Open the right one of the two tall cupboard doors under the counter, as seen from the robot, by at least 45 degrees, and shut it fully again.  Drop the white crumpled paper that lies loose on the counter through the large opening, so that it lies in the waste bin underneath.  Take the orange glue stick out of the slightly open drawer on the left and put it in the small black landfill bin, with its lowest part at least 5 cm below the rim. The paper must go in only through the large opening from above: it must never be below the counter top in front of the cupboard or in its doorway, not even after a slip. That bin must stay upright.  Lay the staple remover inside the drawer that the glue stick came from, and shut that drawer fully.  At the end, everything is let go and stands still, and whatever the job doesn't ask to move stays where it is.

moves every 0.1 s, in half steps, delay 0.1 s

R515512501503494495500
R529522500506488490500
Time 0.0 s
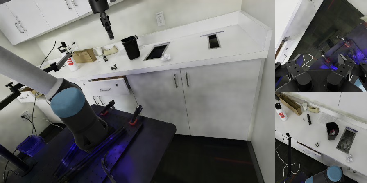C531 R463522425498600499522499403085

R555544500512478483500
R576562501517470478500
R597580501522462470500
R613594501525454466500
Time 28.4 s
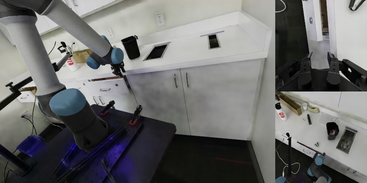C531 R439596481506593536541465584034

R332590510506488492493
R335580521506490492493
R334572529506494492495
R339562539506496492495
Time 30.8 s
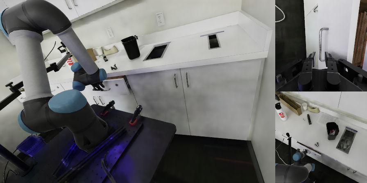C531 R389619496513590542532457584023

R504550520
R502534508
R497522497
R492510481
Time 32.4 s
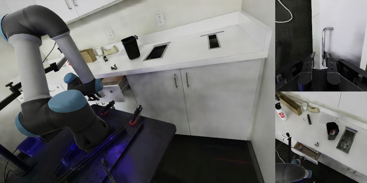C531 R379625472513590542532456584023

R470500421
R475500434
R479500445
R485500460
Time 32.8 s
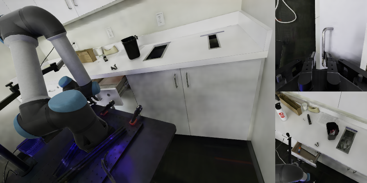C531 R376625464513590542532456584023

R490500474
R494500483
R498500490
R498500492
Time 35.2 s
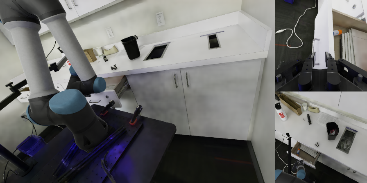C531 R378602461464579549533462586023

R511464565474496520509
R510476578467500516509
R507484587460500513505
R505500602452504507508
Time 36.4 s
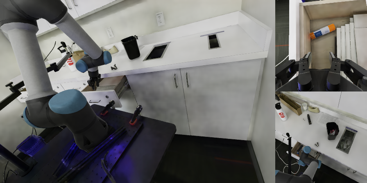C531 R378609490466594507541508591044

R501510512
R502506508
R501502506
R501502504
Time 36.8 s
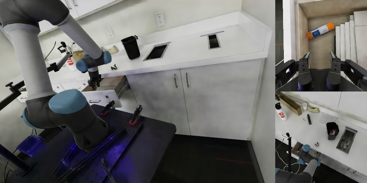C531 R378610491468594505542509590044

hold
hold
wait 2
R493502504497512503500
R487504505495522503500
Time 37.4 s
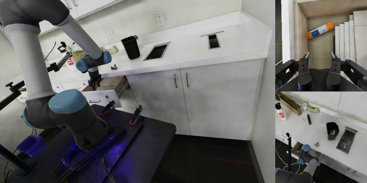C531 R378610491468595506542509590044

R472510513489544507500
R461514517483562508500
R448520522480582511500
R436524527476596512500
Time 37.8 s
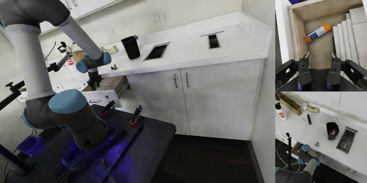C531 R375611493467594507558514580044

R431526530472606513500
R427528531473610514500
R427530531472610513500
R429532531474610512500
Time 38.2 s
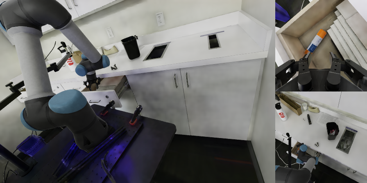C531 R367615497466593512585525546044

R438544526480594501500
R446558523487578489500
R459564518493558477500
R470566511496540472500
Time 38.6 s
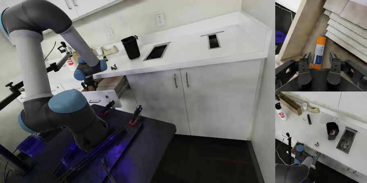C531 R360620500473595516596526509044

R479556507498526474500
R487544505499516478500
R492528502501510485468
R494516501500506492468
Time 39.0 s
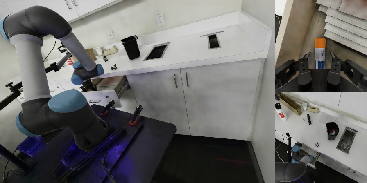C531 R357627501485597517599516498044

R498508500501502496468
hold
R500502500500500498476
R500500500500500498488
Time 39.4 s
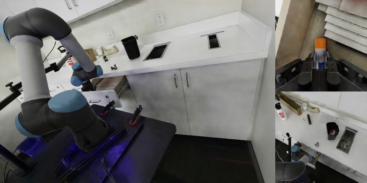C531 R357627501486597518599514497025

R500500500500500500488
R500500500500500500488
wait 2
R500490500499500506490
R502480500499500515490
R514450497502500526490
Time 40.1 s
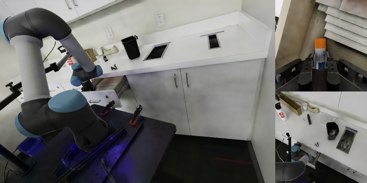C531 R357627501486597518599515497025

R528424496504500536490
R559396487510502535490
R586376480515502529490
R609362473517504523490
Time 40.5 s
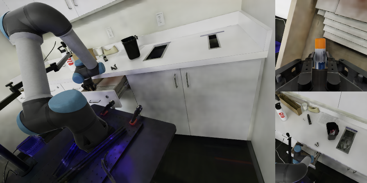C531 R361618500473594520596528497025

R625354472519504518490
R632348476517506512490
R634344484514510509490
R631342499509514502490
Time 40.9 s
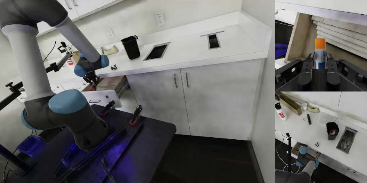C531 R376601498467590527594535497025

R630340511504518499490
R626340531499524494490
R623340546496526491490
R625346564495528487490
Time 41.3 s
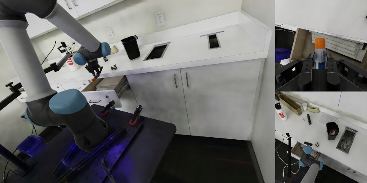C531 R391583500470590530593534490025

R626354578494530483490
R628368596494530483490
R629380608496530480490
R630392622498530482490
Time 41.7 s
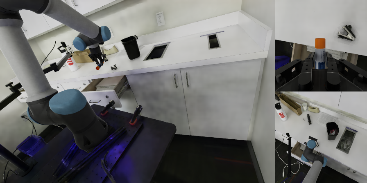C531 R406566510480593531594528478025

R632404630498530482490
R632412636500530482490
R632418640499528480490
R632420640499528480490
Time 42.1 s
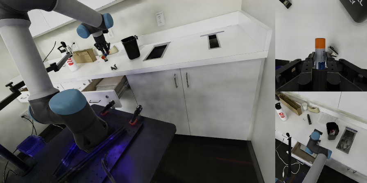C531 R422555525491594532592520466025

R633422642499528480490
R633426642500528482490
R633430642500528482490
R637444643500526482490
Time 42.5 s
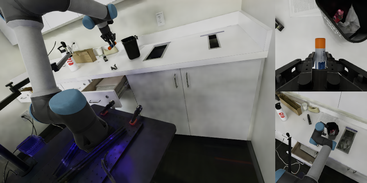C531 R437546543502595532589513456025

R639458643498524484490
R635476631499520486490
R626492621499518488490
R606504597500514492490
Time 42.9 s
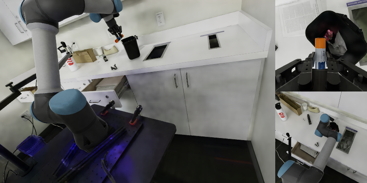C531 R453542560511594531585507448025

R587510577501510494490
R559510550499506496490
R538506530
R522504516
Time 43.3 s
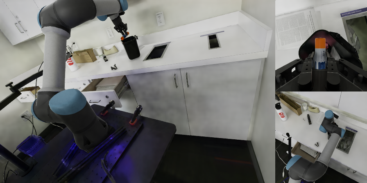C531 R462543568515594531583505445025

R512502508
R507500503
R504500501
hold
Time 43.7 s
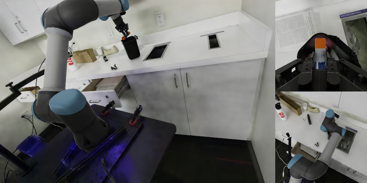C531 R463543569515594530583504445025

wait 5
R500512500498502502490
R502526502497504503490
R503548503493506506490
R503568505490506509490
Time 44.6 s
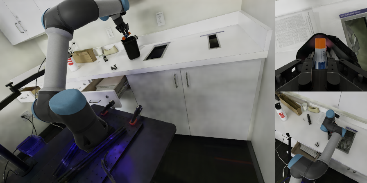C531 R464545569515594529583504444025

R503584505486506509490
R501596506486504511490
R501602504484502512490
R500604502484500512490
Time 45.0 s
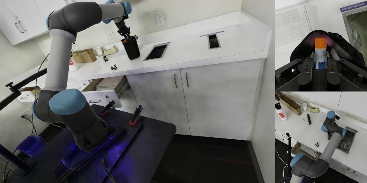C531 R464555570512596524581504442025

R498596502486500511490
R498586500488500509490
R498568500490500509490
R498554500493500506490
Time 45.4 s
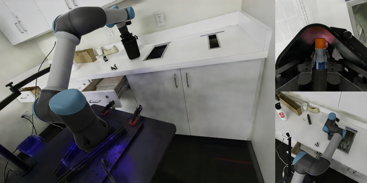C531 R464566570508598518581504441025

R498536500495500505514
R498522500497500503512
R498512500498500502512
R500506502500500500512
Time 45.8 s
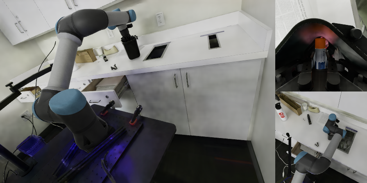C531 R464570570506599516581504441026

R500502502500500500511
R500502502
hold
hold
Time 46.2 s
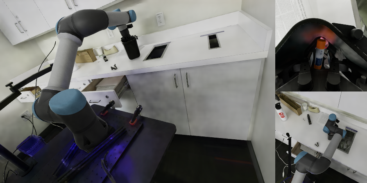C531 R465570570506599516581504441037

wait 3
R498478500503500497500
R498456500507500496500
R498416498512500491500
R498382498516500488500
R498358498519500485500
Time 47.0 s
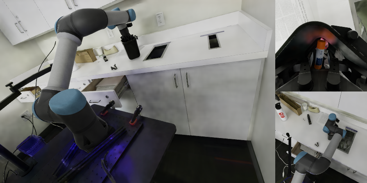C531 R465565570508598519581504441037

R497346497521502485500
R489362486518496488500
R478382476514492489500
R456418451505478493505
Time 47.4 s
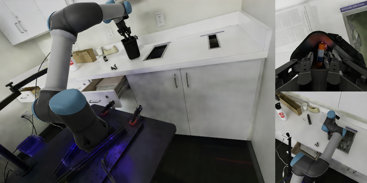C531 R464548570514595527581504442037

R436450428497466495505
R411478399489450496511
R392496377483438498511
R381520363479428497515
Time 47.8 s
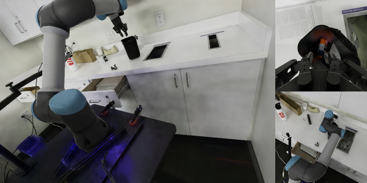C531 R457543561512596527589501455041

R375540354475420498512
R375566356473412498515
R378586360473408498512
R383604365471404498515
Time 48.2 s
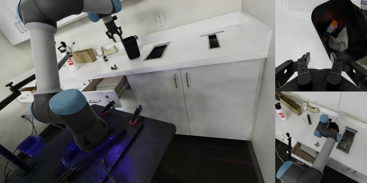C531 R442549544505598519599497487054

R388616370471402498512
R396616378471408498513
R404612386473412498511
R419596406477426499510
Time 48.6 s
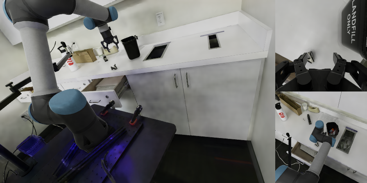C531 R430563530501600508596497527066

R433578421481438498506
R455552445487458499500
R471532463494474499500
R483516479496486499500
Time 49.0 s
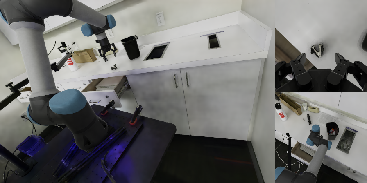C531 R422572521500600500587500549072

R491506488498492500500
R494502493
R497498495
R497498497
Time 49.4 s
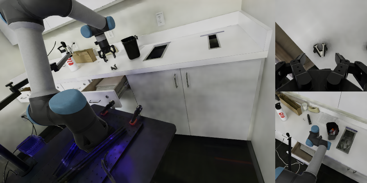C531 R422573520500600500586500551072

R497498497
hold
hold
hold
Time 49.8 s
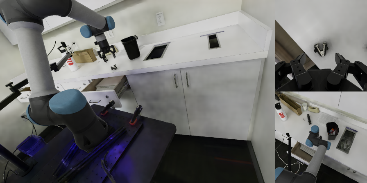C531 R421573519500600499586500552072

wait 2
R501518504500492500500
R501534506500482500500
R502558508500474500500
R502578508500468500500
R501586506500474500495
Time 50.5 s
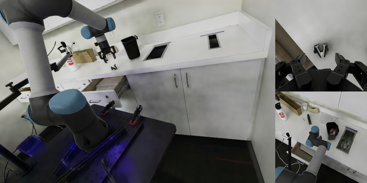C531 R421576520500600500582500558072

R501588504500482500495
R500576502500490500494
R500566502
R500546500500498500480
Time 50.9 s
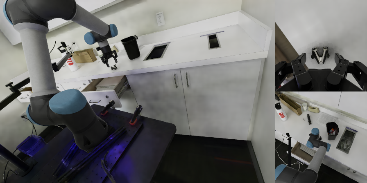C531 R421586521500600500577500564067

R500530500500498500482
R500516500500498500464
R500506500500498500465
R500502500500500500460
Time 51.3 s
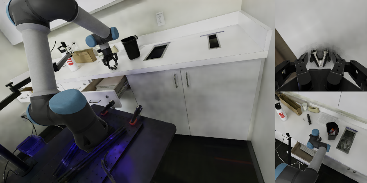C531 R421588520500600500577500564049

R500498500500500500460
R500498500500500500467
R500498500500500498478
R500498502500500498483
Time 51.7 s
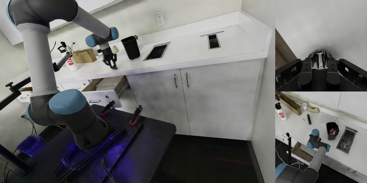C531 R421588520500600500577500564023

R500500502500500500485
R500500502500500500485
R502500502500500500485
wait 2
R500482498
R499466494
R486456474500512500490
R475450454502524500490
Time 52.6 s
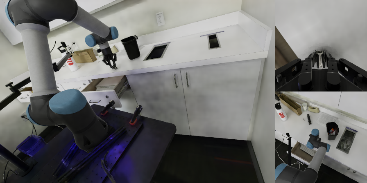C531 R421586520500600500577500564023

R453464420502546500490
R434480390502564500490
R417498361502580502490
R407512343504590501490
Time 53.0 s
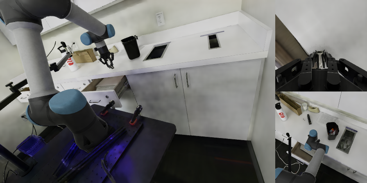C531 R415582510500600500588500547023

R405542343504594501490
R408568349504594501490
R423606376504584501490
R437636402502574502490
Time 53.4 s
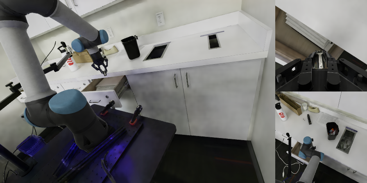C531 R405587493500600502599500511023

R452658433502562502490
R465672453502552502490
R474666469502538500490
R483656477500530500490
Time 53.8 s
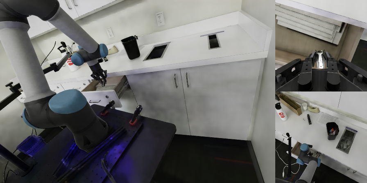C531 R399606486500600503599500485023

R488632484500518500490
R493612487500512500490
R496588491
R496570493
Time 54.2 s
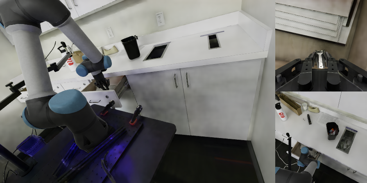C531 R398621484501600504598500478023

R496548493498502500515
R498532492498500500515
R499518494498500500536
R499510494500500500536
